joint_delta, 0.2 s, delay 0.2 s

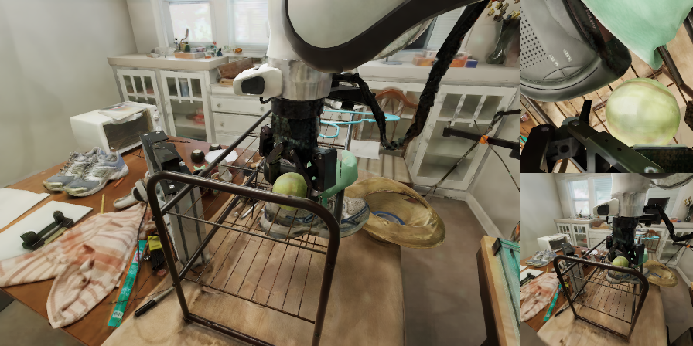R joints 100 40 -91 -115 42 109 -77, 522 205 344, 0 0 -100, -94 35 0, 88. Camera 378 535 602, 46 -72 -52, -85 -53 -1

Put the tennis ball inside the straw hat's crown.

R500501500500500500500456
